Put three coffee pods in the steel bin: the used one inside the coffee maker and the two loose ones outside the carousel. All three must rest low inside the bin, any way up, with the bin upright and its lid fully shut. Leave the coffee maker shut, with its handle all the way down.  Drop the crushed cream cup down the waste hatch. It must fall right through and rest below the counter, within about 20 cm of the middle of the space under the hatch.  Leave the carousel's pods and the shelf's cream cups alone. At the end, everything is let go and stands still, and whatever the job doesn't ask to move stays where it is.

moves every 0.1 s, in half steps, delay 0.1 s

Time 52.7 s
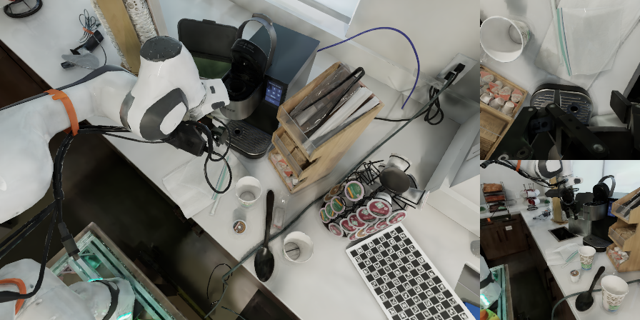C563 R473655346512599509412506548064e397563245

R550558332496514509508
R548560339496512509512
R547562343495512510505
R540574357496510509508
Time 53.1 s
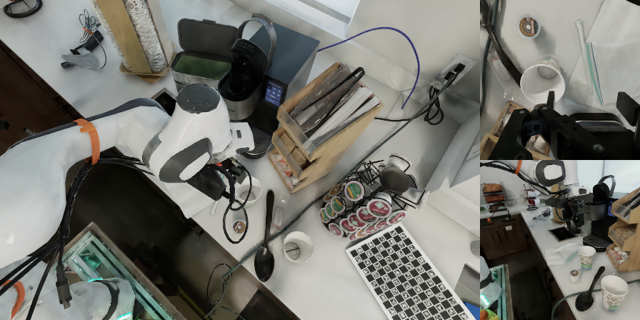C563 R484663322506600504417503556077e397563240

R536586369496508507500
R528604392497506505505
R523618414
R517624437
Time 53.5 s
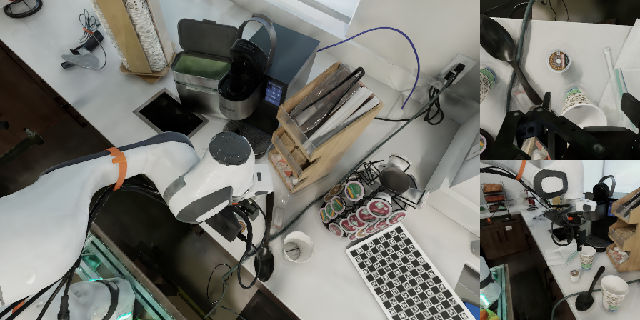C563 R491674302501600501422500562083e399564240

R510622454
R503602468
R500580477
R496550487
